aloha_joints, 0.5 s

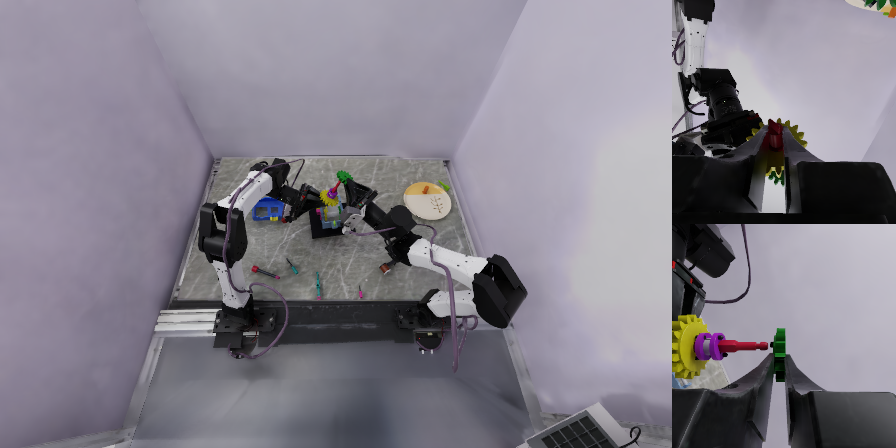R joints 42 72 38 49 -7 -65, 313 -33 342, 62 74 27, 14 -44 89, 11. L joints -17 109 91 -65 67 -110, 320 36 241, -22 -89 -40, 97 -15 -20, 13. Camera -196 22 937, 53 -3 -85, -2 -100 2
[-0.290, 1.905, 1.580, -1.132, 1.163, -1.915, 0.15, 0.735, 1.251, 0.665, 0.854, -0.129, -1.131, 0.13]

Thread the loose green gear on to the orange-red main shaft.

[-0.290, 1.905, 1.580, -1.132, 1.162, -1.915, 0.00, 0.740, 1.263, 0.663, 0.900, -0.144, -1.140, 0.00]
